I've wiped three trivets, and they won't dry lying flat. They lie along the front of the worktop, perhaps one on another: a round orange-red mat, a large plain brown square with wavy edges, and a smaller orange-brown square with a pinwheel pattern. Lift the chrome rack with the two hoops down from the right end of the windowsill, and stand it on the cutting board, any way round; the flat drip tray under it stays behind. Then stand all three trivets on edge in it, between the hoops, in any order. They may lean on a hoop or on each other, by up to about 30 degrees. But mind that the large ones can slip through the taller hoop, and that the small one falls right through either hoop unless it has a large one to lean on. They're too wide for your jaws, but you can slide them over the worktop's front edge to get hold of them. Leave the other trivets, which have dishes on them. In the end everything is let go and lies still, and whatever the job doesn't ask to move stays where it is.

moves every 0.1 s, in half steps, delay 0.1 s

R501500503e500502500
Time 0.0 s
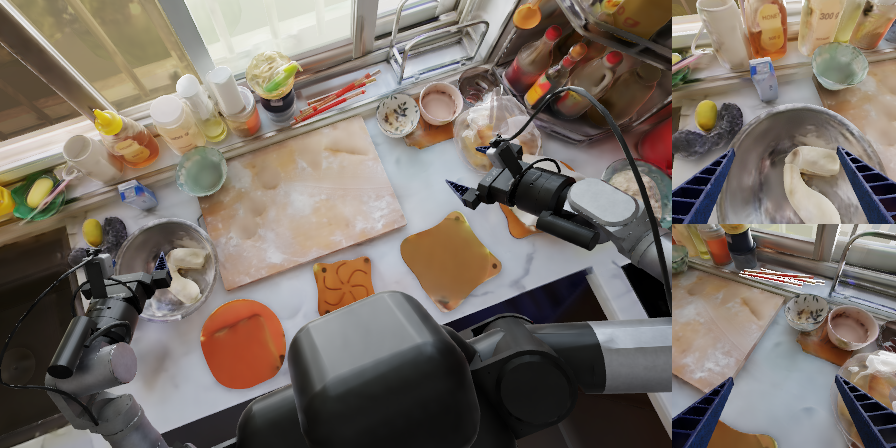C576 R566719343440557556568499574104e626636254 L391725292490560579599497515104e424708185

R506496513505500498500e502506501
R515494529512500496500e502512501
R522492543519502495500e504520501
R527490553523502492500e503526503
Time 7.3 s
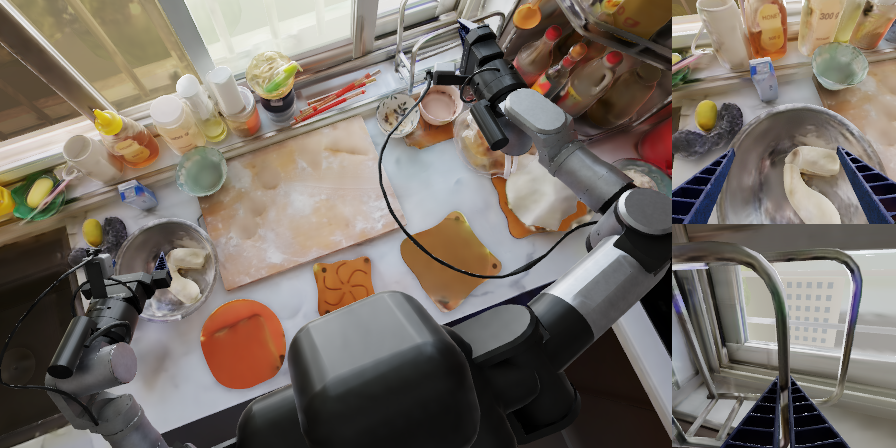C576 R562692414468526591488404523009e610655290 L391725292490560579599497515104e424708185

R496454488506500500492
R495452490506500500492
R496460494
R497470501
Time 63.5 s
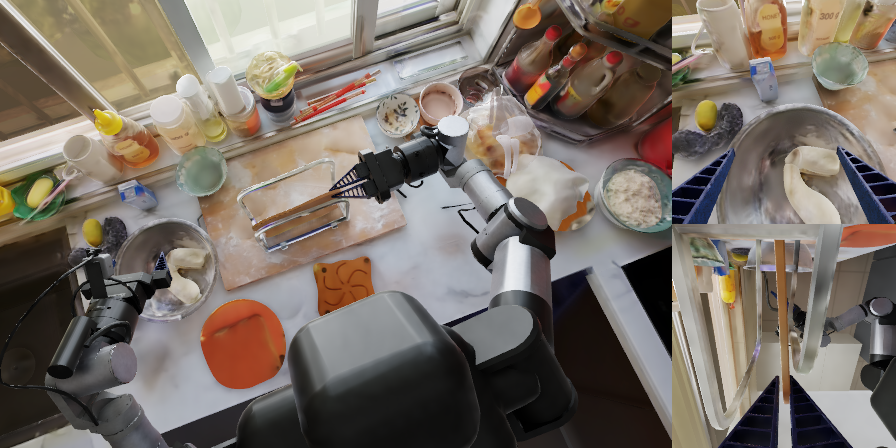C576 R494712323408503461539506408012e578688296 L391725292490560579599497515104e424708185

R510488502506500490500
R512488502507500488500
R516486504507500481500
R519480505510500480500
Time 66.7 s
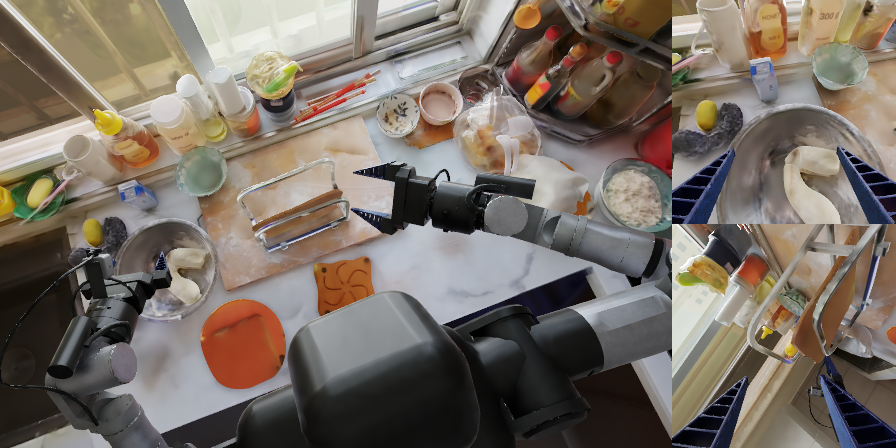C576 R505700321414539532496557418074e623652270 L391725292490560579599497515104e424708185

R499502497e500498500
R496504488505494498500e500504500
R490510475508488497500e500512500
R486512465510482495500e498522499
R482518452515476495500e499528497
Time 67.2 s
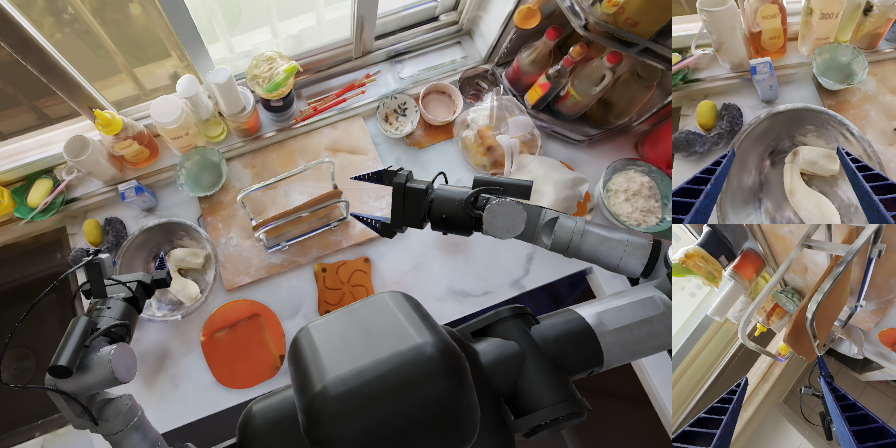C576 R504701318413540528502561421074e623653270 L391725292490560579599497515104e424708185

R479524443519472495500e496534499
R478532434520468493500e494540500
R479536428523462492500e491544501
R479542421527458491500e489550502
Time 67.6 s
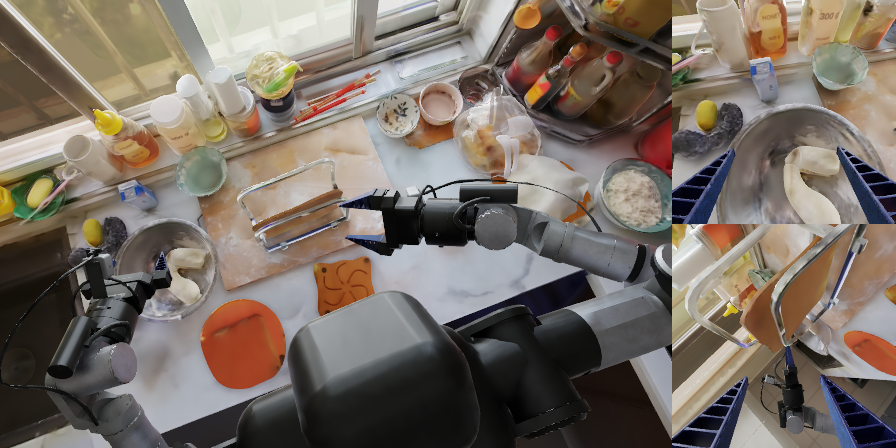C576 R499708303410542512526573437074e621662270 L391725292490560579599497515104e424708185

R481552420530456490500e483552504
R482558418532454489500e478554507
R485564421535454488500e475556510
R488568425535452486500e470558512
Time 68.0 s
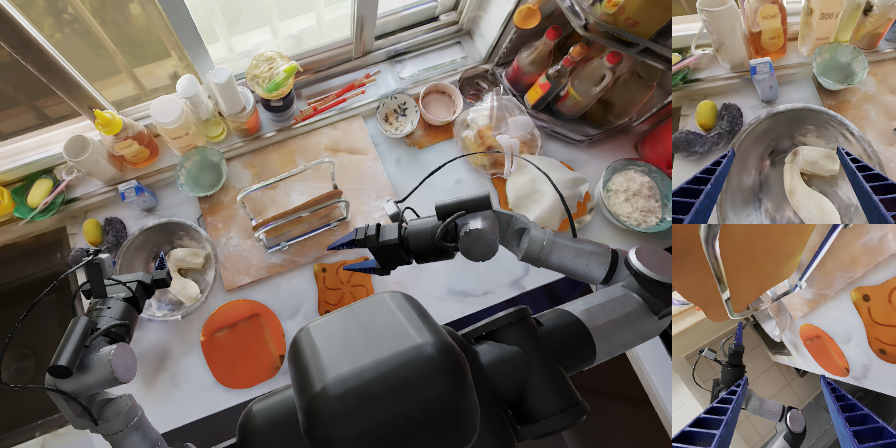C576 R496719288413549495547581465074e618672270 L391725292490560579599497515104e424708185

R490572430538450485500e463558514
R492572443542450484500e459556517
R496572454542450484500e454552519
R497568464542452484500e452550520
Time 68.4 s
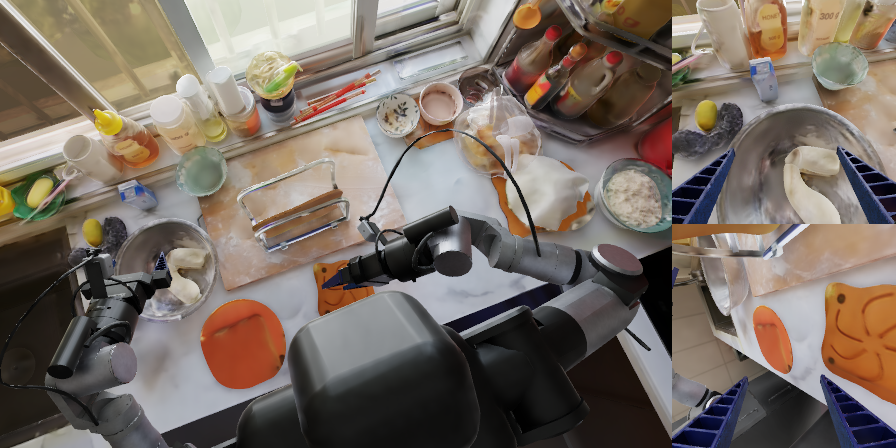C576 R495735275424563482562578511074e610683273 L391725292490560579599497515104e424708185

R495566479545454483500e447546520
R494558489545456483500e445542522
R493550502545460483500e443538519
R491540512544462485500e443534519
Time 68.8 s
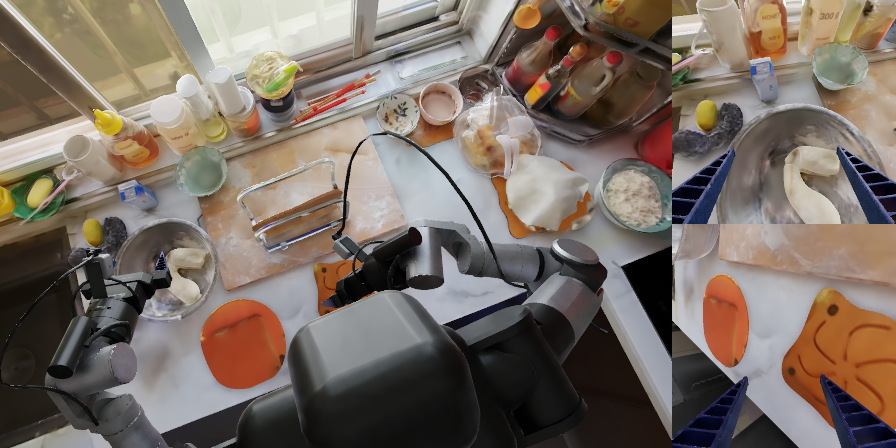C576 R495749273440579485561557556074e599693277 L391725292490560579599497515104e424708185

R489530517542466486500e444528517
R487522523540470485500e446524518
R486512525537474486500e447520516
R485506528537478488500e452516514
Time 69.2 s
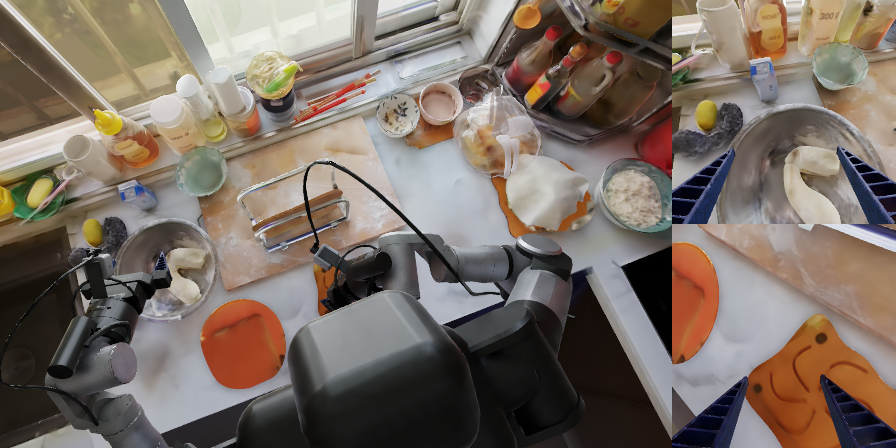C576 R493755278452587499549528582074e588698281 L391725292490560579599497515104e424708185

R484500524531480491500e459512512
R487496518524484492500e464508510
R489496517519488495500e472506506
R491496512515490495500e479504505
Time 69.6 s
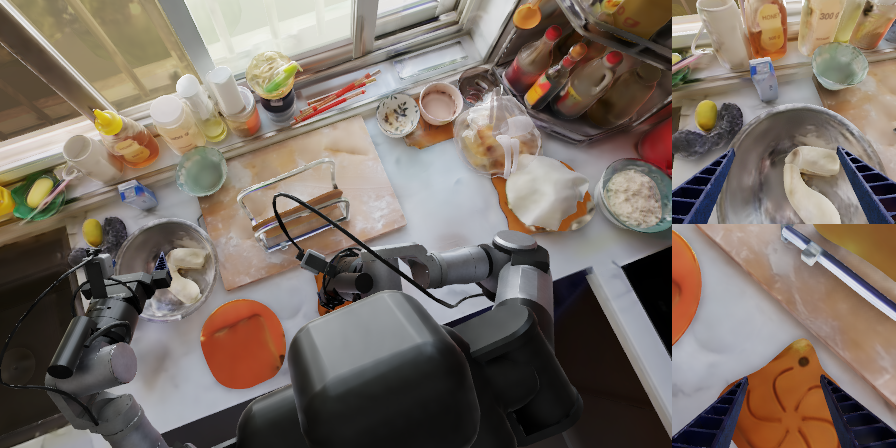C576 R490754284456589513540506591074e580701283 L391725292490560579599497515104e424708185

R496498505508494497500e486502503
Re495502502
hold
hold
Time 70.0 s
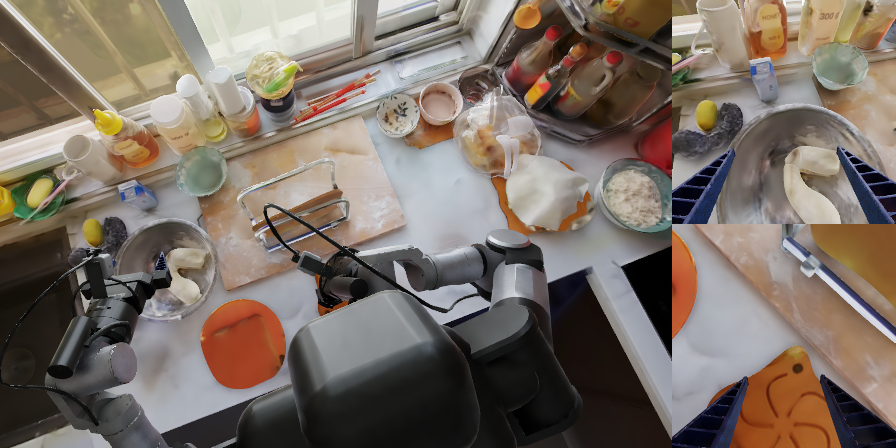C576 R489754285457589517537500593074e578701283 L391725292490560579599497515104e424708185

hold
hold
hold
R496508499500500500511
R493514502500500500511
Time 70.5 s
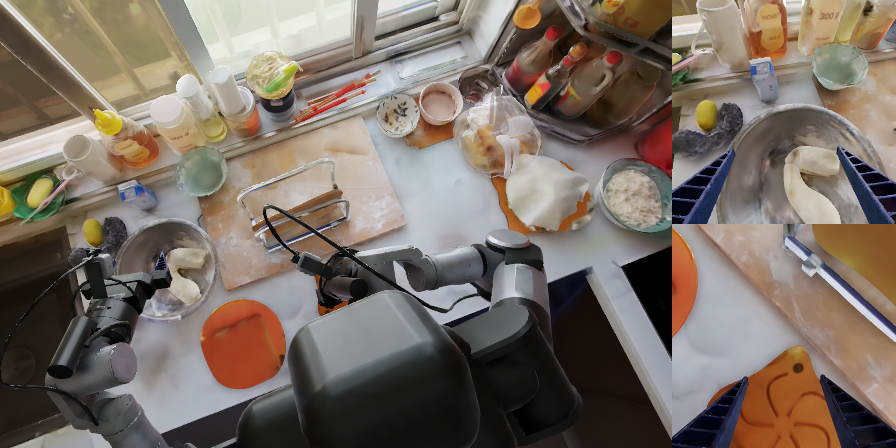C576 R489754285458589517537500593077e578701283 L391725292490560579599497515104e424708185

R493516502500500500505
R495516502
R496518500
R495518502
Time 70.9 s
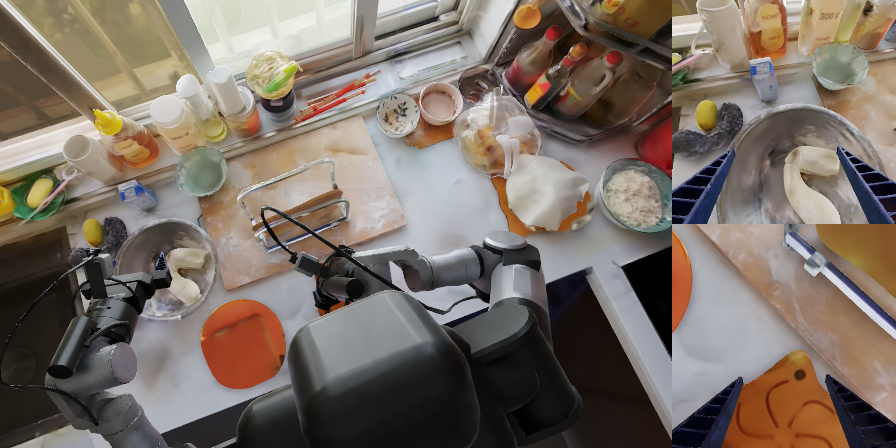C576 R487757286458589517537500593085e577702283 L391725292490560579599497515104e424708185

R496522500
R498524499
R501520498
R501514498
